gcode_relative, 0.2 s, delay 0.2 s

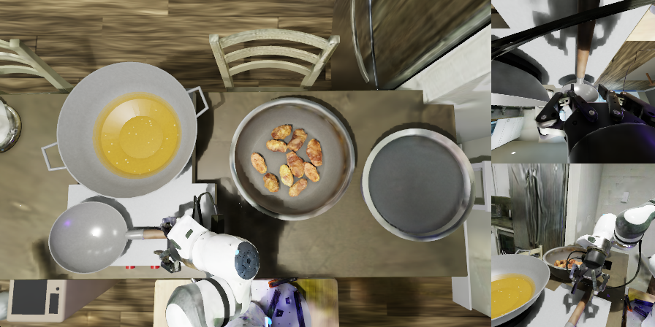R 326 234 180, 2 72 -70, -100 2 -1, 61. Camera 454 -13 1011, 10 1 -99, -1 -100 -1

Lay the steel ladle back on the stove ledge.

G91 G1 X15.0 Y-10.8 Z31.8 A0.1 B0.1 C-0.1 S88.4
